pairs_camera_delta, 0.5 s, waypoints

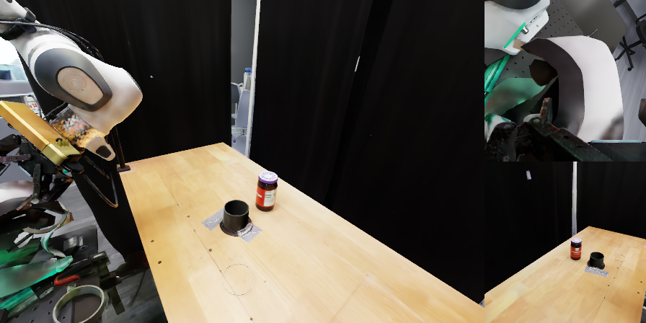R -483 66 400, -67 72 -18, -72 -69 -8, 88. Camera 480, 4 -89 -46

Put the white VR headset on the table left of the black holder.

position x=-15 y=+21 z=-8 rotation rx=+0.9 ry=+1.0 rz=-1.3 grip=-54
